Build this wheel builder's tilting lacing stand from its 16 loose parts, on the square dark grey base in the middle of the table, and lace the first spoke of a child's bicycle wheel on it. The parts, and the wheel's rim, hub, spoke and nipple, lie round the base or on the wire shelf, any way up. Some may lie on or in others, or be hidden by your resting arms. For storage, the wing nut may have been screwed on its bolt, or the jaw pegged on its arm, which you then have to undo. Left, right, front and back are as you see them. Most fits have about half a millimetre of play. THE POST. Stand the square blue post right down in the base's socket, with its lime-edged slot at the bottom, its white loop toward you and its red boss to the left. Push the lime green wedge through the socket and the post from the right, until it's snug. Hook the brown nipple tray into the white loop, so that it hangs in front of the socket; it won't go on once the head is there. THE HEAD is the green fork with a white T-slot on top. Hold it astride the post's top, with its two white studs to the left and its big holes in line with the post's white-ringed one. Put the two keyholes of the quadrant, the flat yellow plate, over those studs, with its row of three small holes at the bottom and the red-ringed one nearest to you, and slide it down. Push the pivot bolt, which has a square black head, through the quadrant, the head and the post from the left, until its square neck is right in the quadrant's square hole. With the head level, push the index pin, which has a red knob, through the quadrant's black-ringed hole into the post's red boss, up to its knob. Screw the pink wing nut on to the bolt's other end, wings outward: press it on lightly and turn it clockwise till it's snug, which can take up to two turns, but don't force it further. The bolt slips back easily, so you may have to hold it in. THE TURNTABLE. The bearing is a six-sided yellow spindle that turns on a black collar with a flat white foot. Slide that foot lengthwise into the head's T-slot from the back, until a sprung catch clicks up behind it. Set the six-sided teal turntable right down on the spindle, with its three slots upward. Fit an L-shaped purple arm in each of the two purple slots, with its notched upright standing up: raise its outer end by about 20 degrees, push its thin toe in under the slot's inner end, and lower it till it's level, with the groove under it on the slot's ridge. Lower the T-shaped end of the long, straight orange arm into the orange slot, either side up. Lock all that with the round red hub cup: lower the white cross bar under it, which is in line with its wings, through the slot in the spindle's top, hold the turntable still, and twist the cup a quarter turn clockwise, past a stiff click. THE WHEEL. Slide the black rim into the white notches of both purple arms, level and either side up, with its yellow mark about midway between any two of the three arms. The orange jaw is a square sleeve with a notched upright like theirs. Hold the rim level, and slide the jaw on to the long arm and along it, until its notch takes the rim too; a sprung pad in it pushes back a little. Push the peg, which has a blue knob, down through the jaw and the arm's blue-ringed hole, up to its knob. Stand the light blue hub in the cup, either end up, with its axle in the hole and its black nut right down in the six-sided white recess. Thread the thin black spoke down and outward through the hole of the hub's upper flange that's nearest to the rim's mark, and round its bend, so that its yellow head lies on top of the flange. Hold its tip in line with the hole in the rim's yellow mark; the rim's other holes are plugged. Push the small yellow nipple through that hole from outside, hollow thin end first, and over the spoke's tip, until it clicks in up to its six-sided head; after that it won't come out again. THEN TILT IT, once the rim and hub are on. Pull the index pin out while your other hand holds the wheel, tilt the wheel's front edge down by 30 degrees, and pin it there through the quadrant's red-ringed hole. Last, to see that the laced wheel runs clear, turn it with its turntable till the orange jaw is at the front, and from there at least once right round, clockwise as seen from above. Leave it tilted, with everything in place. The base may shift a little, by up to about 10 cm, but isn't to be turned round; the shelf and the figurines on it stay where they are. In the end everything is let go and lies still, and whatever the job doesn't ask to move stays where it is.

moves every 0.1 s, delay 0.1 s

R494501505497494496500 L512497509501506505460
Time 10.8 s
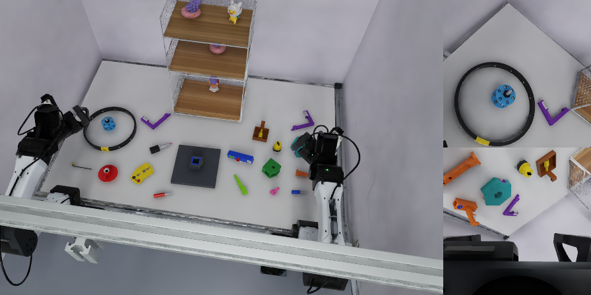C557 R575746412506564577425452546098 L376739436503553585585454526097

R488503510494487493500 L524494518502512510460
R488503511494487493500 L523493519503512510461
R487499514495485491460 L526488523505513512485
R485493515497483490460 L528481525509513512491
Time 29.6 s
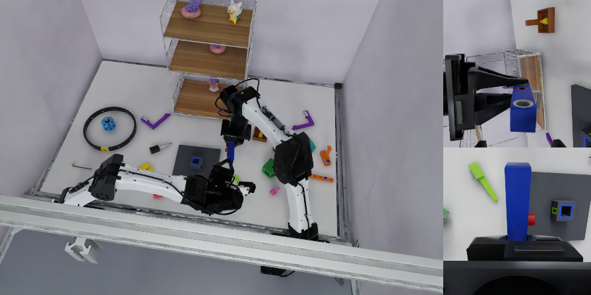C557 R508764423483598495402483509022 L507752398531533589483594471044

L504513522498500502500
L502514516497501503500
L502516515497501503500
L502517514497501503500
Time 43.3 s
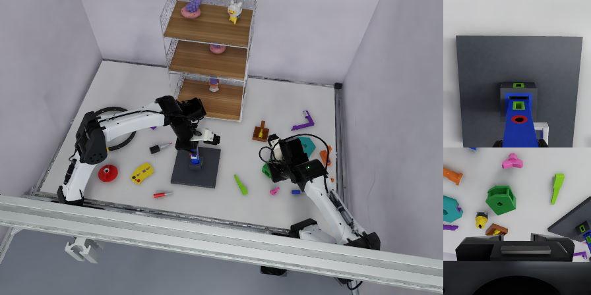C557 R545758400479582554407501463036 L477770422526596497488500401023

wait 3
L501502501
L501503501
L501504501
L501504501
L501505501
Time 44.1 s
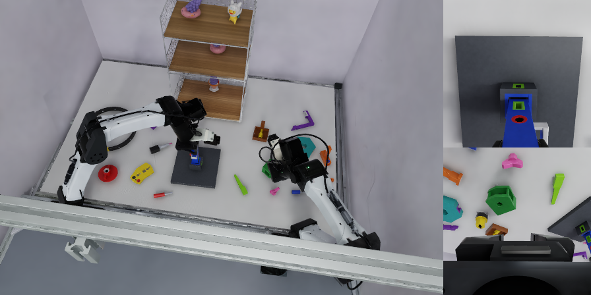C557 R545758400479582554407501463036 L477771422526596497488500401023

L501506500
L500508500
L500508500
L499508500
L499506500
L499506500
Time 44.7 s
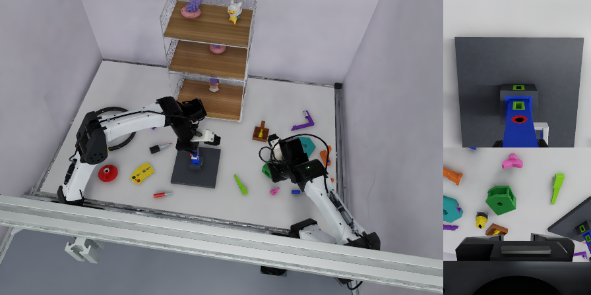C557 R545758400479582554407501463036 L477771422526596497488500401023

L499506500
L500504500
hold
hold
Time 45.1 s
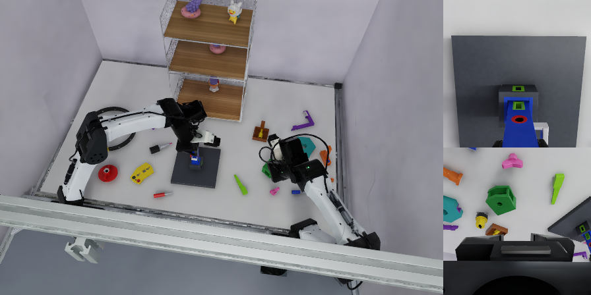C557 R545758400479582554407501463036 L477773422526596497488500401023

L500498500
L499498500
L499497500
L500497500
L500497500
L500497500
L500497500
L500497500
L500497500
L500497500
L500497500
L500497500
L500497500
L500498500
L500497500
L500497500
L500497500
L501502501
L502507501501500498490
L503509502
L502512501
L502512501
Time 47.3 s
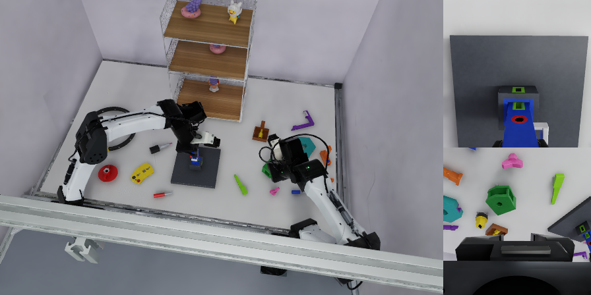C557 R545758400479582554407501463036 L477775422527596497488501401023

L501513501500500500490
L501512501
L501510500
L500510500
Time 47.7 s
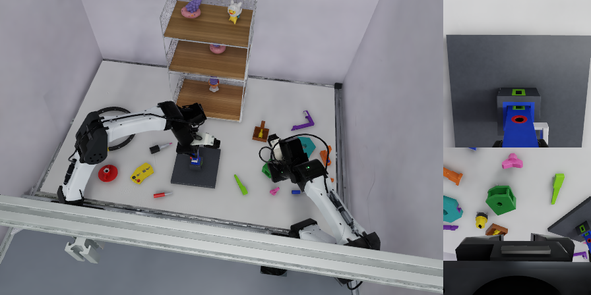C557 R545758400479582554407501463036 L477777422527596497488501401023

L500509500
L500508500
L500507500
L500506500
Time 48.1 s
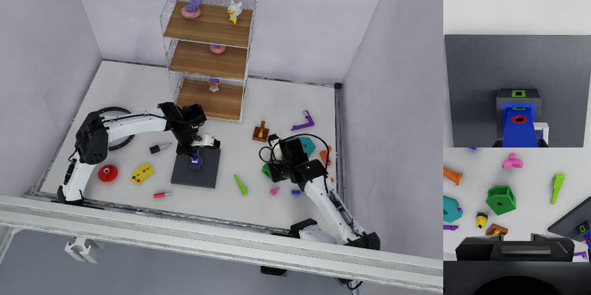C557 R545758400479582554407501463036 L477778421527596497487501401023

L500505500
L500503500
L500503500
L500502500
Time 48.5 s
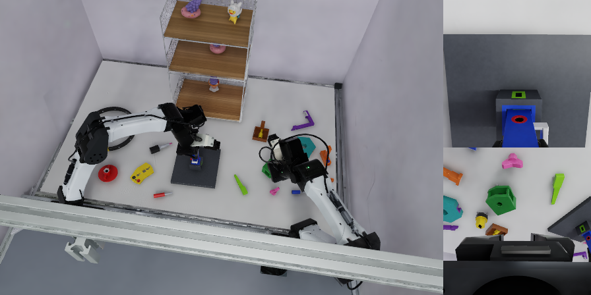C557 R545758400479582554407501463036 L477778421527596497487501401023

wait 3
L498504500500500501490
L497506499499500502490
L495508498499500503490
L493511498499500505490
L493512498498500505490
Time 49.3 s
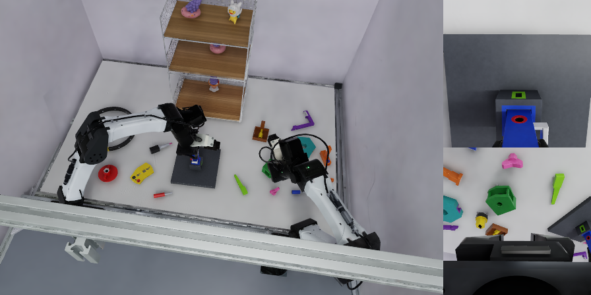C557 R545758400479582554407501463036 L477779421527596497487501401023

L493511498498500505490
L493511498498500505490
L493511498499500505490
L493511498499500505490
L493511498498500505490
L493511498498500505490
L493511498499500505490
L494511498499500504490
L494511498499500504490
L494510498499500504490
L498504499499500502490
L502498501500500499490
R500499501500501501500 L498499499500500501518
R500499501500502502500 L495501497499501502518
R490510501495502501500 L490487495497501503517
R479521501490501500500 L487472495497501502500
R474527501487500499500 L487462496497501501500
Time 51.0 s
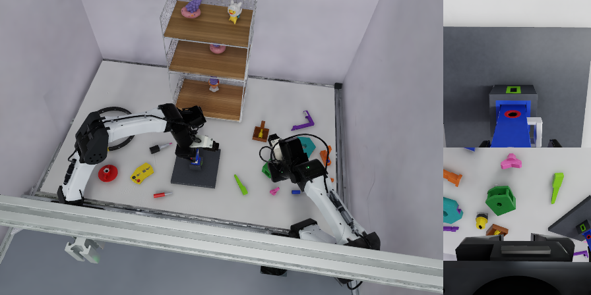C557 R543759399478582552407499463036 L475779420523597496487499401039

R482521503491501499500 L499449502498502495500
R495507505497503500500 L507441504497502490500
R501494507503504501500 L513437507496502486500
R492504504499503499500 L518451511494503483500
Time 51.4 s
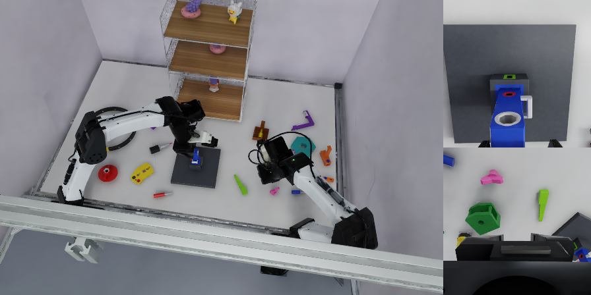C557 R537767398479589540408495462037 L475769420524597494486497401040

R482517501494504497500 L521467514493503481500
R477524500491504496500 L522483514492504482500
R474529498491503495500 L526494516491505481500
R476527499493503495500 L532496518493506477500
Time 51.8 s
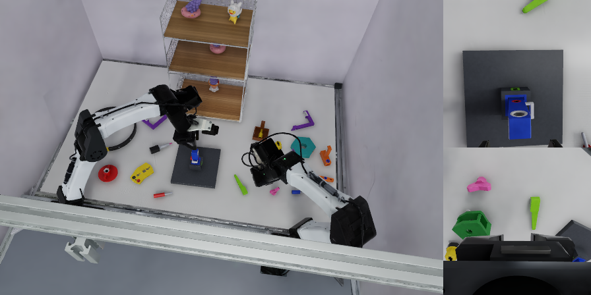C557 R532774396481593531408494462037 L478762423536593487485492401040

R476522500496502496500 L535494520494506475500
R479528499496501495500 L534499521496506474488
R484531500496501494500 L530507521496506475488
R488530500497501494500 L527514519496506477492
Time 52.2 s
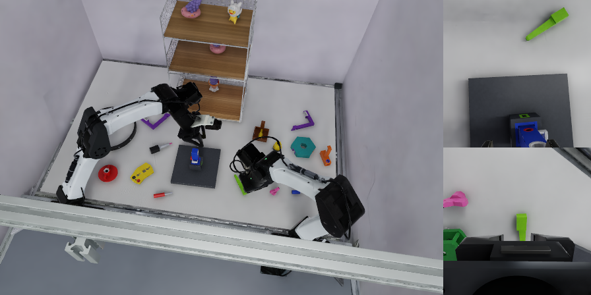C557 R524785393487597521408496461037 L485765427551584479480487403028

R493523501499501496500 L523508517498505481500
R498513501501501497500 L519504515500504483500
R502505502502501498500 L514501511501504486500
R504502502502501497500 L510502509500503488500
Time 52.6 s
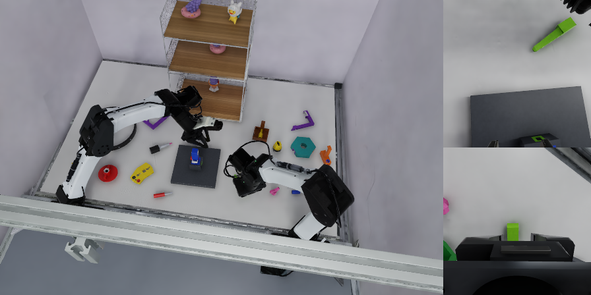C557 R521790392489598519408497461037 L488772429557578474477485404028

R505502502501501497500 L508501510500503490500
R506502501501500497500 L507500511501502491500
R506503500501500497500 L506501511501502492500
R506503500500500497500 L505502509500501492500
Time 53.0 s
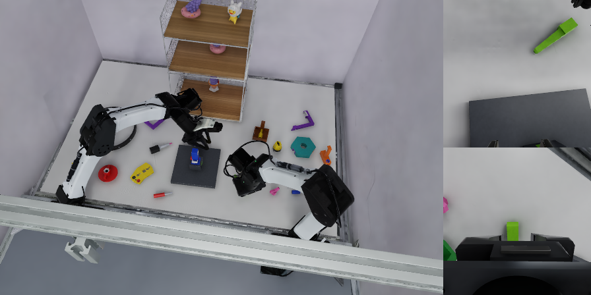C557 R521790393489597519408497461037 L489775430559576473476485404028

R505502500500500497500 L505501509500501492500
R504502500 L505502510500501492500
R504502500500499497500 L506498510500501493500
R504501500 L506495510501501493500
